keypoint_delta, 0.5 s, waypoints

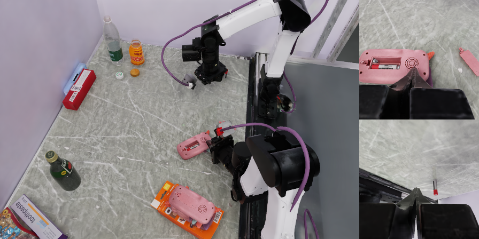R 158 774 755, 13 99 6, -57 2 82, 0. L 107 811 493, -48 21 85, 87 -2 50, 0. Camera 850, 1 81 59, 100 -1 0

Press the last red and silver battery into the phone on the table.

R529509565512497519512495519 L500502499500506498500505498
